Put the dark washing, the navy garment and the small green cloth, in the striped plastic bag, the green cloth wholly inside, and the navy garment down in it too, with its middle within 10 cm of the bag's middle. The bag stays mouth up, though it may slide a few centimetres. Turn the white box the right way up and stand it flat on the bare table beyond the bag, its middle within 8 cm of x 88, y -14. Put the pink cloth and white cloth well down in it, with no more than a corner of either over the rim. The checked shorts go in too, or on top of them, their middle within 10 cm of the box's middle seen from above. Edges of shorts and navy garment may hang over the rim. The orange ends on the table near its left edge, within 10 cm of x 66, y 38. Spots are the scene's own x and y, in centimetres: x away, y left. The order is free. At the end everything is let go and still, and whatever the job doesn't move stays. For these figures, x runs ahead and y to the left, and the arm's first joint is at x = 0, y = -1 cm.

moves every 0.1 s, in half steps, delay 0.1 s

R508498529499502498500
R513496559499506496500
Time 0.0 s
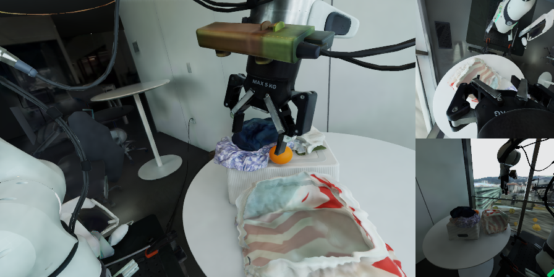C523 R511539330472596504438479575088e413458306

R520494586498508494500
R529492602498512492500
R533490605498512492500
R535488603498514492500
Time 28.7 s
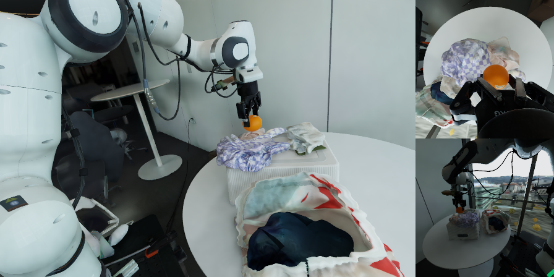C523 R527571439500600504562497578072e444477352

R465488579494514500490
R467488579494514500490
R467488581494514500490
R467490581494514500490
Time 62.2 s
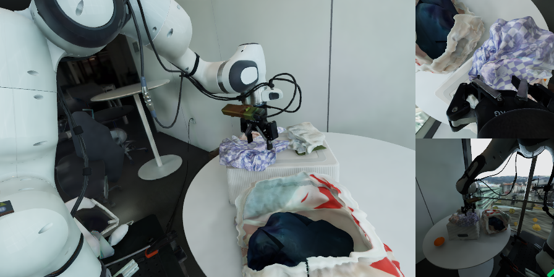C523 R529588417500600497442502581088e446474346

R493526498506502500500
R493526498506502500500
R493530498506502500500
R493532498506502500500
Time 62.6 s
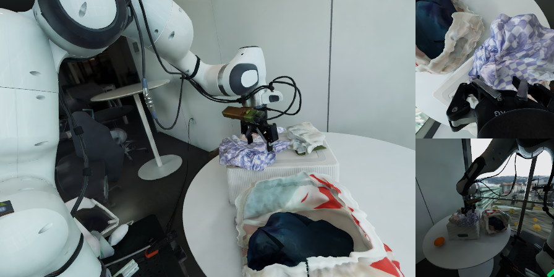C523 R529590417500600497442502581088e447474346

R493532496506502500500
R493534496506502500500
R493532496506502500460
R493532496504502501460
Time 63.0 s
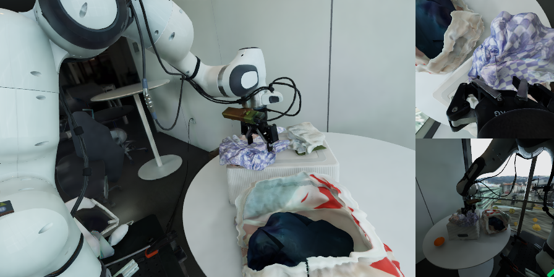C523 R529591417500600498442502582087e447475346

R492532494504502501460
R495536487502502501460
R497540480502504501460
R498542476501504502460
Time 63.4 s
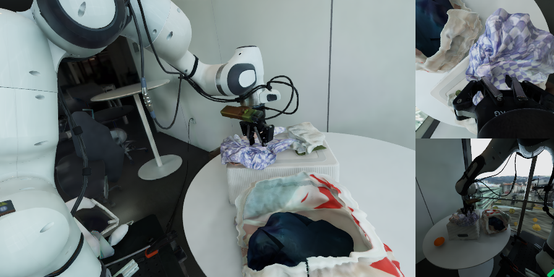C523 R528589419501600499442501581051e446474346

R498546476501504502460
R496550476501504504464
R493552479501502504474
R493552479501502504481
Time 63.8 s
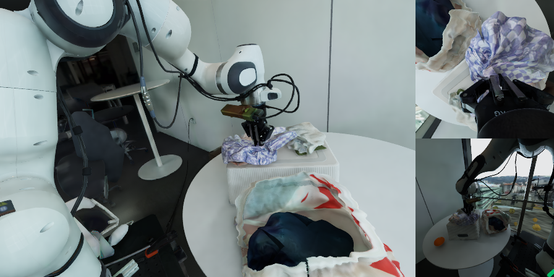C523 R529588419502600500442501582019e446474346

R491552480501502504482
R491550480501502504482
R491550482
R491550482
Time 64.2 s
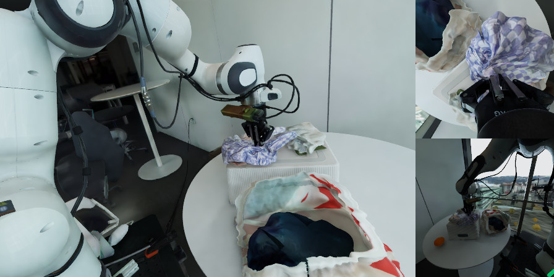C523 R529588419502600499442501582018e446474346

R491550482
R491550482
R491550482
R491550482
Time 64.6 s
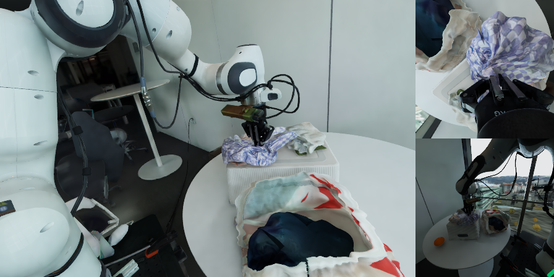C523 R529588419501600499442501582018e446474346

R491550482
R491550482
R491550482
R491550482
R491550482
R491550482
R491538482
R491526482
R491514482
R491502482
R491490482
R491480482
R491470482
R491460482
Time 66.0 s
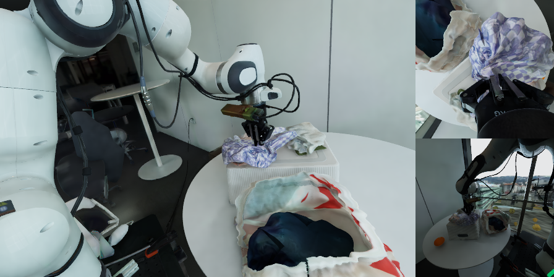C523 R529587418501600499442501582018e446474346

R492452484
R492448486
R491454488
R491462488
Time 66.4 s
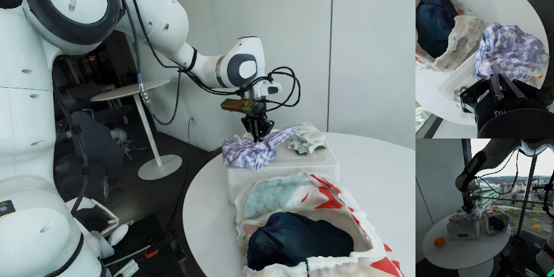C523 R529582418501600499443501582018e445473345

R493474487
R493482487
R493488487
R493490487
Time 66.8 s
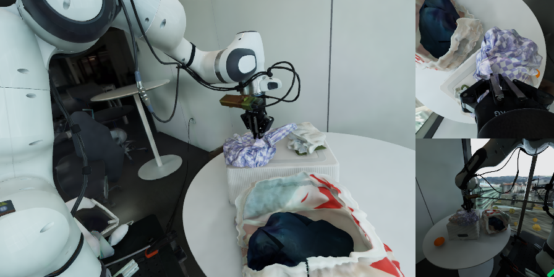C523 R529580418500600499443501582018e444472344

R493490487
R493490487
R491492490
R490496494
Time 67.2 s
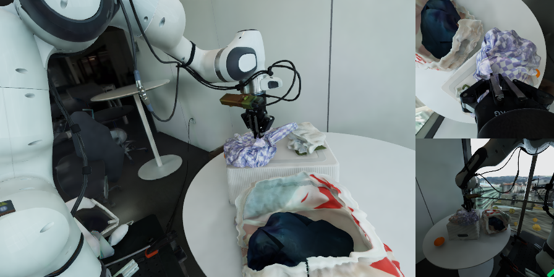C523 R529579417500600499443501582018e443471343

R491500496
R494502500
R497504503
R499504504
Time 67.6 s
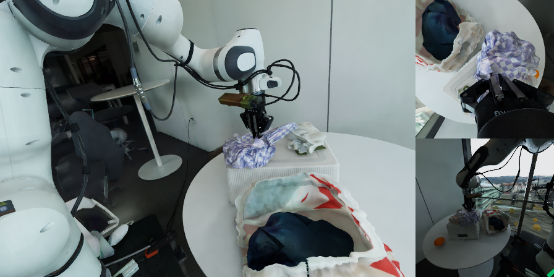C523 R528578416500600499443501583018e442470342

R501502504
R503502505
R503500505
R505500505
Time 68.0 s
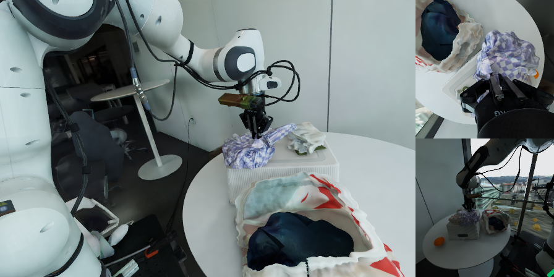C523 R527578416499600500443500582018e442470342

R505500503
R505500503
R505500503
R503502503
R503502503
hold
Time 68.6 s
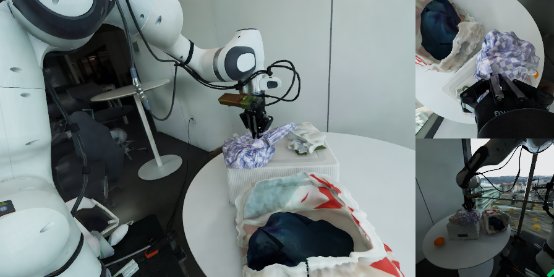C523 R528578416500600500443500582018e442470342

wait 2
R501480502
R501458502
R500436500
R497422497
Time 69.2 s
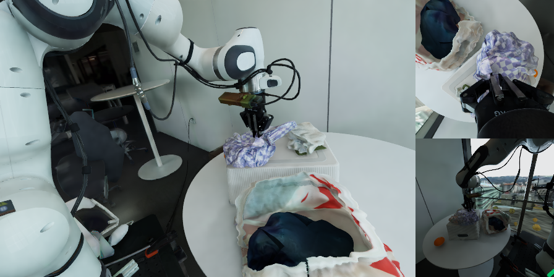C523 R528576417501600501443500582018e442470342

R496414491
R495414487
R498416484
R501420481
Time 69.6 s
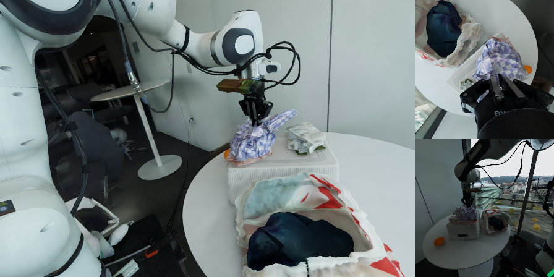C523 R529565418501600502443499582018e440468340

R509422477495500503490
R512424474494500502490
R514434474494500502490
R512444474
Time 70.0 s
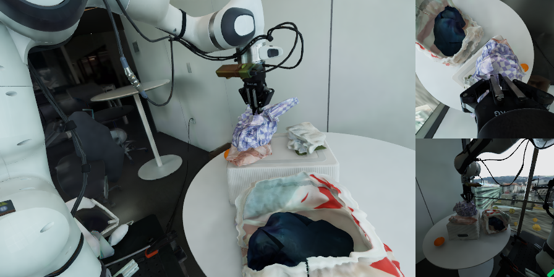C523 R530555416501600502443499582018e439467338

R507462478495500503490
R503478481495500503490
R500488484495500503490
R498492484495500503490
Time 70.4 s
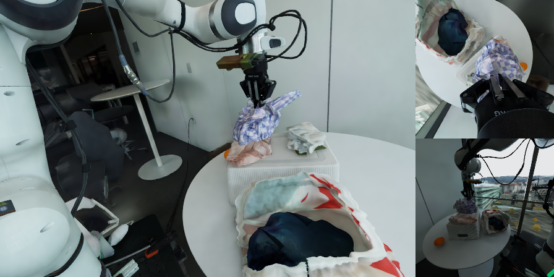C523 R532550415501600502443499582018e439467337

R498492486495500503490
R498492486
R501492487
R504494491
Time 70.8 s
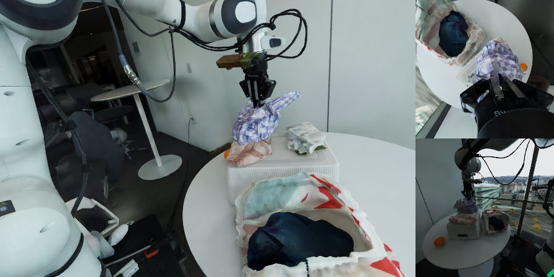C523 R531549414500600501443499582018e439467337

R503498495
hold
hold
hold
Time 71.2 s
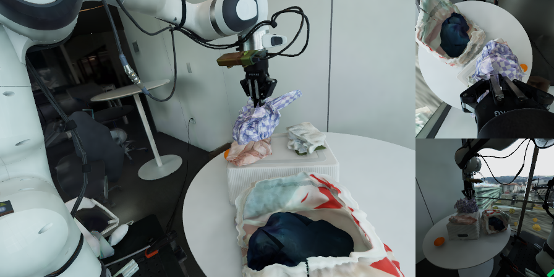C523 R531549413499600500443499582018e439467337

hold
hold
hold
hold
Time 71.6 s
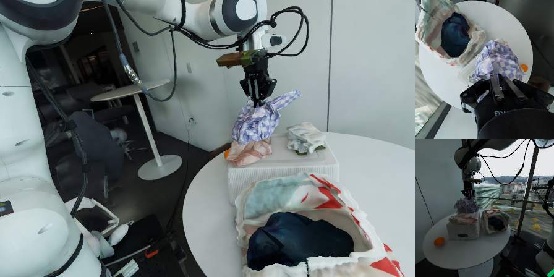C523 R531549413499600500443500582018e439467337

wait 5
R522498480501500498490
R543498460
R561500441503500495490
R573500431505498495490
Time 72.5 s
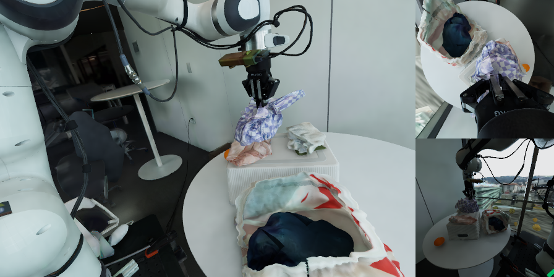C523 R534549410500600499444500583018e440467336

R577502430506496492490
R576502433506494492490
R573502438507494494490
R571502440507494494490
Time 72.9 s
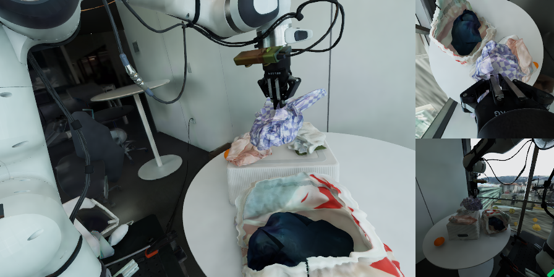C523 R545548398502600500444501583018e442467334

R572502442509494494490
R572502444509494494490
R573502446511496495490
R573502448511496495490
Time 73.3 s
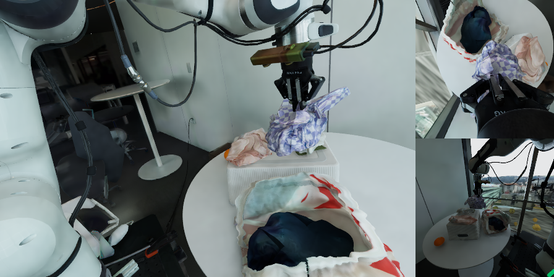C523 R555549386505600500443503582018e445468332

R575502447511496495490
R575502447511494493490
R577500447511494493490
R577500447511494493490
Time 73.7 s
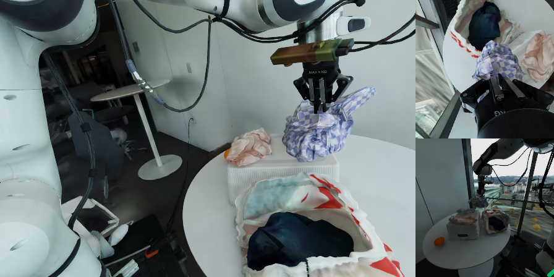C523 R565549376507600502442502582018e449470331

R579500446511496493490
R579500446511496493490
R581500446511496493490
R582500448511496493490
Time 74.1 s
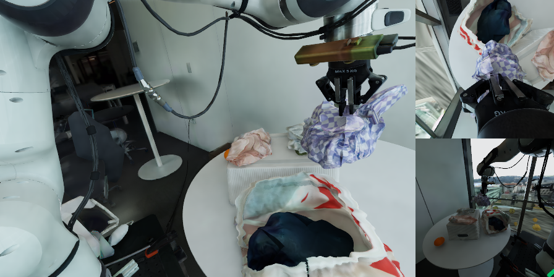C523 R575549365509600504442502581018e454472330

R583498447511494493490
R583498445509494494490
R581498446509494494490
R579500444509494494490
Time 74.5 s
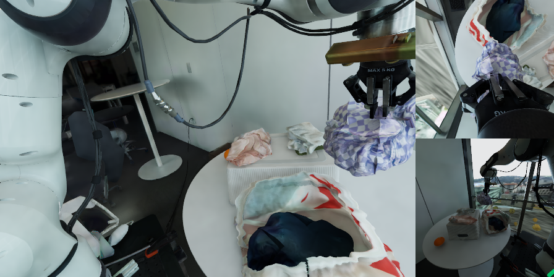C523 R586549355512599507441502581018e460476328

R577506447509494496490
R577512447509494496490
R576516449509494496490
R575530454507494494490
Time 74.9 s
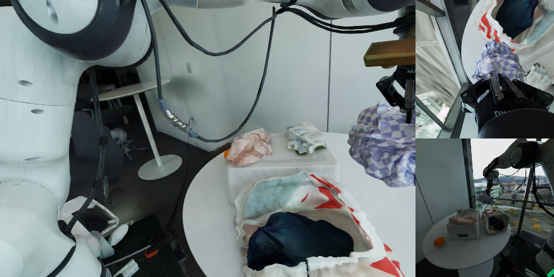C523 R596550345514599509441501581018e467482326

R572542461507494494490
R570550465507494496490
R562564478507496496490
R558574485507496496490
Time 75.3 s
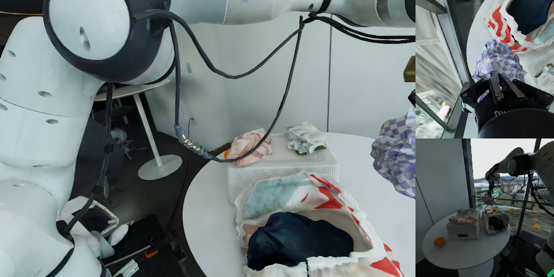C523 R605557336515598510440501580018e475489324

R554578492505496497490
R548582502505496495490
R545584507504496493490
R540584510504496493490
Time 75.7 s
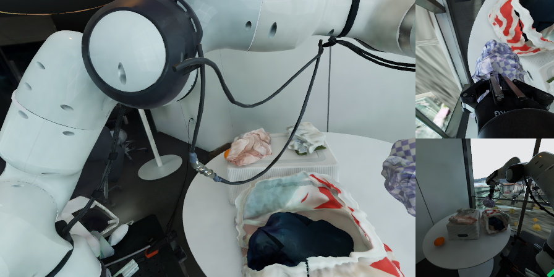C523 R610571332513599510440500580018e481498322

R536586511504496493490
R536586511507496494490
R535586509507496494490
R535586509506496492490
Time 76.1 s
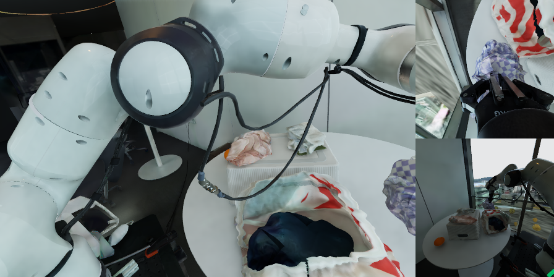C523 R612585333513599510440500580018e484505323

R537586509504496493490
R536586511504496493490
R540586512508498490490
R544586511511498485490
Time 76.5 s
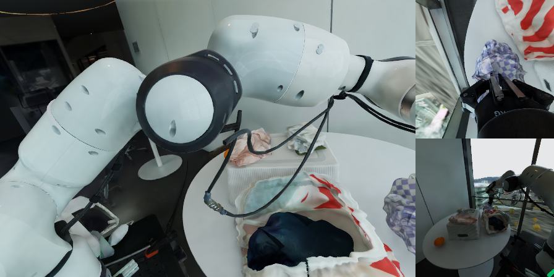C523 R614600332513599510440500580018e488513322

R546586509512498482490
R539558506511496485490
R537548507511496485490
R537538509511496485490
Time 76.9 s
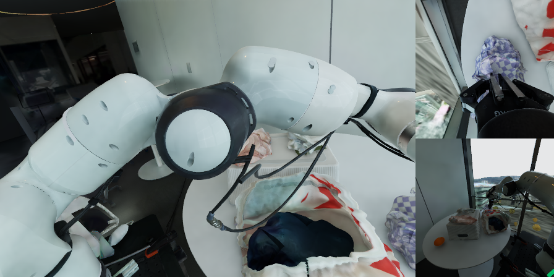C523 R618613332517598513440500580018e490522321

R538536511512498482490
R534534512510498483490
R532532510511498485490
R527526509509496485490
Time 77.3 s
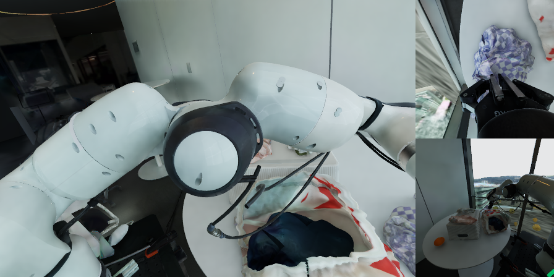C523 R621619332521596517440499580018e491526320

R523514509507496488490
R520510507506496490490
R519508510504498491490
R519510510504498493490
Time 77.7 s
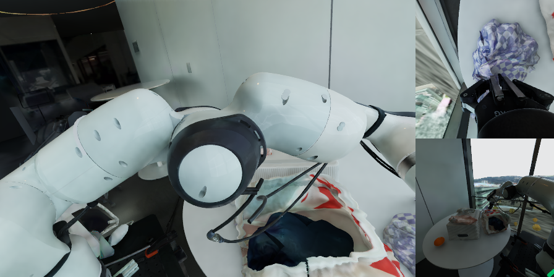C523 R622623332523595519440499580018e492529319

R519514510502498493490
R519514510502498493490
R517510508502498493540
R513508509502498493540
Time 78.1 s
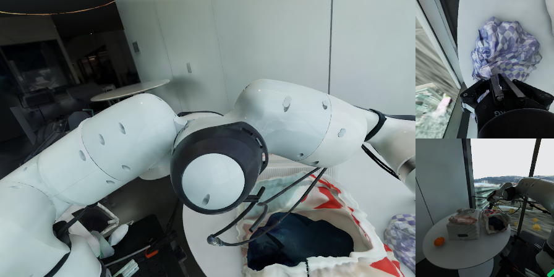C523 R623624332524595519440500580018e492531319

R510506508503498495540
R510504508503498495540
R510502508503498495540
R510500508503498495540
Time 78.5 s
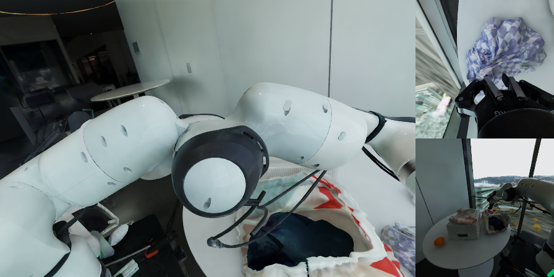C523 R624625332524595519440500580050e492533319

R508500508503498495533
R507500504501498496524
R505500503499498496514
R502500501499500498505
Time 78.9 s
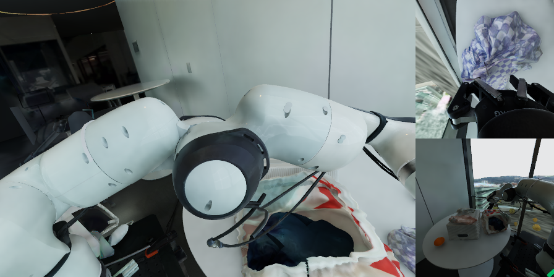C523 R625625333526594520439499579086e492533319

hold
hold
hold
hold
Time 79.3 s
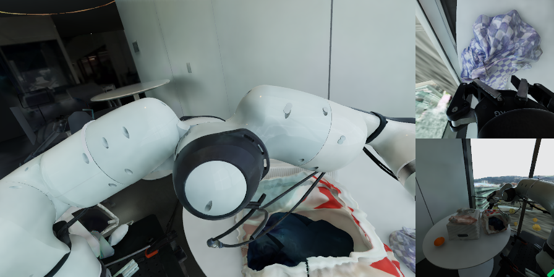C523 R625625333526594521439500579088e492534319

hold
hold
hold
hold
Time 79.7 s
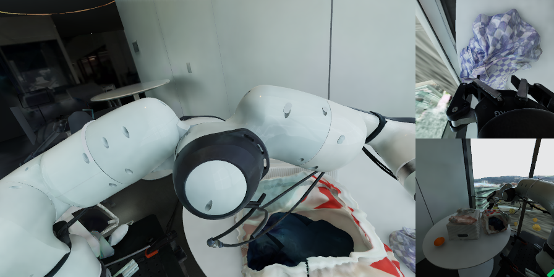C523 R625625334526594521439500579088e492534319

hold
hold
hold
R494456502
R491412504499500502500
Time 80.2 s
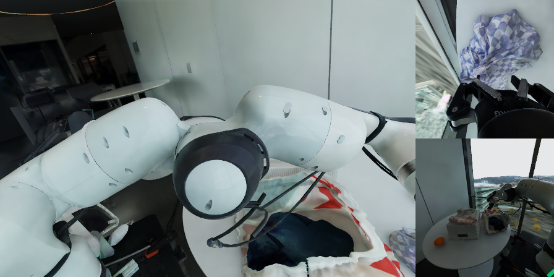C523 R625625333527594520439500579088e492533319

R486370508
R478344510498500507500
R466338511499502511500
R458340507497502513500
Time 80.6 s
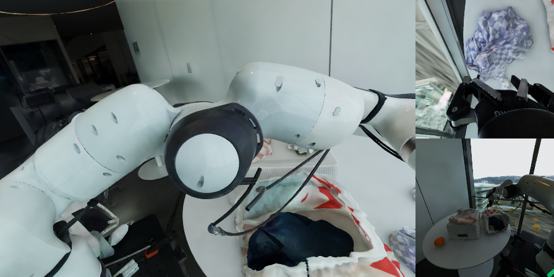C523 R627609335529594520438503579088e491525320

R447350512495502514500
R440360518495502514500
R427376536491498515500
R412388552489494515500
